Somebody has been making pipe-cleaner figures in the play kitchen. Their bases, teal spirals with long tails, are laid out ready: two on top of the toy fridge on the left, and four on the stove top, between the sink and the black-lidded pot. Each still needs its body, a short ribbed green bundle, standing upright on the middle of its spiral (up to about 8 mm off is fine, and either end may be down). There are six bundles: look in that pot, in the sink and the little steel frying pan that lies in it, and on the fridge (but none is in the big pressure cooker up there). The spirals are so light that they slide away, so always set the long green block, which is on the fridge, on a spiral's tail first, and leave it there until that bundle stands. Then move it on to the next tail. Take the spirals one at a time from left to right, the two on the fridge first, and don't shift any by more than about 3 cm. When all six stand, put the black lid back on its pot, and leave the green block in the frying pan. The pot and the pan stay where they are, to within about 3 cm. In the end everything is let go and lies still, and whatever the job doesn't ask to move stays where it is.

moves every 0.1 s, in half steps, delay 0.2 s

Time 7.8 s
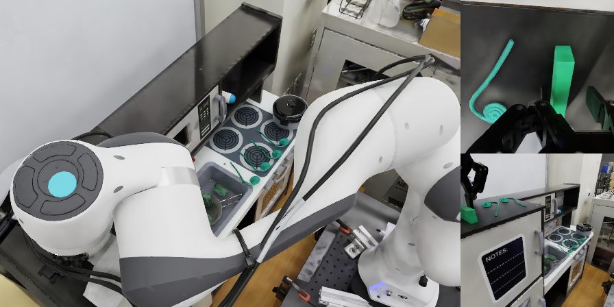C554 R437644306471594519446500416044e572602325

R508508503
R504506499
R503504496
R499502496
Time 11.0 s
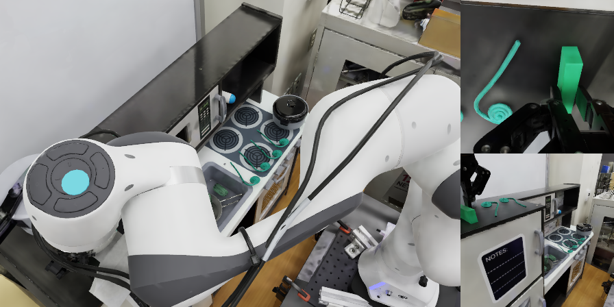C554 R438645307470593519446500416015e574601325

R502500502500500500485
R502500502500500500485
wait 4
R502482500
R502464500
R523440505500486500490
R545424508500472500490
R563432523500460500490
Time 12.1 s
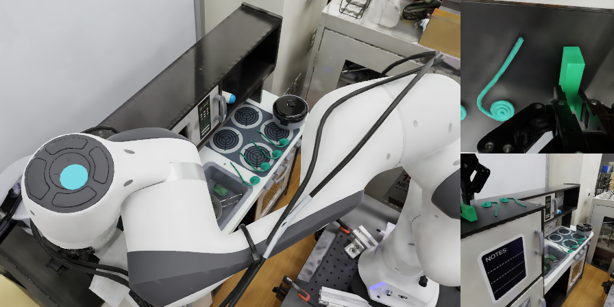C554 R438642308470594519448500415015e575600325

R575446539502456500490
R574476551504456501490
R567500556506456503490
R544512543505470505490
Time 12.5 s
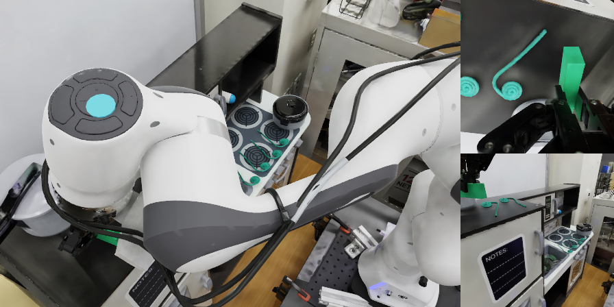C554 R446631311468594509468499405015e583597326

R532532533505470505490
R521544521505468505490
R514542514503472505490
R510540512503484505490
